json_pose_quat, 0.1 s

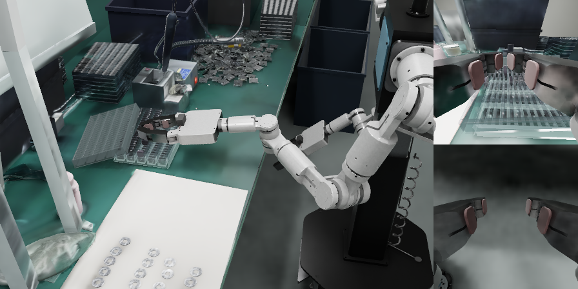R 410 -438 -418, 74 0 -67, 0 -100 0, 101. L 860 190 111, 98 2 -18, 1 -100 -3, 20. Base. Camera 309 1676 1165, 15 -80 -58, -98 -19 0
{"right": {"position": [0.410, -0.438, -0.418], "rotation": [0.001, 0.913, 0.002, 0.407], "gripper": 0.101}, "left": {"position": [0.860, 0.190, 0.111], "rotation": [0.016, -0.768, 0.005, -0.640], "gripper": 0.020}, "base": [0.000, 0.000, 0.000]}

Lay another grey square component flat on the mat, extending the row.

{"right": {"rotation": [0.002, 0.914, 0.003, 0.406]}, "left": {"position": [0.861, 0.190, 0.121], "rotation": [0.015, -0.768, 0.006, -0.640]}}
